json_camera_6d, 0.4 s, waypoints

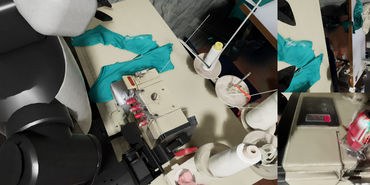R 146 185 739, 60 -8 80, 60 -61 -51, 90. L -124 -384 989, 82 23 52, 11 83 -54, 92. Camera 834, 0 -51 -86
{"right": {"position": [0.146, 0.185, 0.739], "rotation": [-0.528, -0.788, 0.315, 0.603, -0.610, -0.514], "gripper": 0.090}, "left": {"position": [-0.124, -0.384, 0.989], "rotation": [0.560, -0.502, -0.659, 0.113, 0.834, -0.540], "gripper": 0.092}}

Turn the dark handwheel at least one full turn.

{"right": {"position": [0.143, 0.190, 0.742], "rotation": [-0.549, -0.758, 0.352, 0.390, -0.605, -0.695], "gripper": 0.090}, "left": {"position": [-0.124, -0.384, 0.989], "rotation": [0.560, -0.502, -0.659, 0.113, 0.834, -0.540], "gripper": 0.092}}
